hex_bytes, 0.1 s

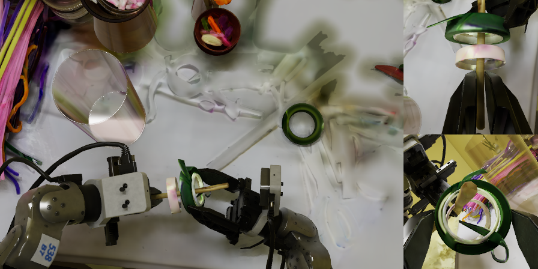R 12 750 37, -89 -26 38, 13 64 75, 68. L -51 739 28, 74 66 10, 15 -2 -99, 7. Camera 864, 2 99 16, 100 -2 0

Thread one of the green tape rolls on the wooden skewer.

7EE800815800800800AA1800800800800800800FFF
